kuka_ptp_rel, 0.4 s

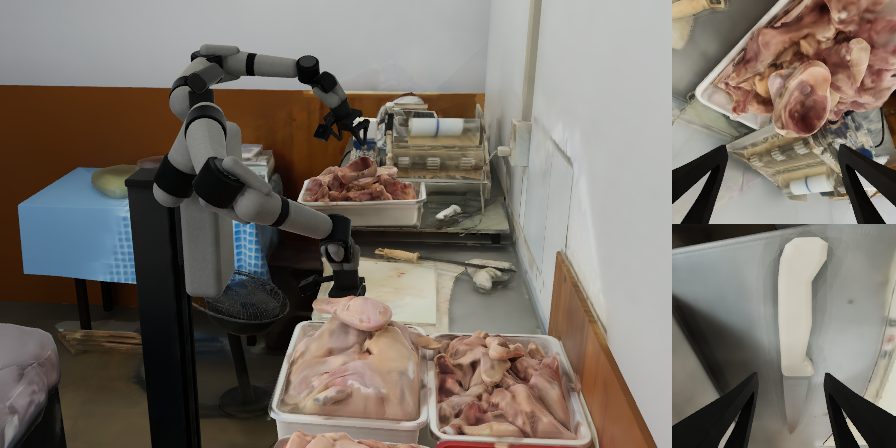R joints -60 63 -77 -109 -50 -34 -52, 361 -192 53, 8 0 -100, 11 99 0, 53. L joints -126 90 -109 -105 -21 -27 -70, 303 419 327, 26 36 -89, -80 59 0, 89. Camera 509 -1748 861, -11 93 -34, 99 12 0

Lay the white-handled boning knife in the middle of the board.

R: PTP_REL {A1 4.06, A2 -2.93, A3 0.05, A4 3.56, A5 -4.31, A6 1.63, A7 2.34}
R: GRIP(51.7)
L: GRIP(90.0)
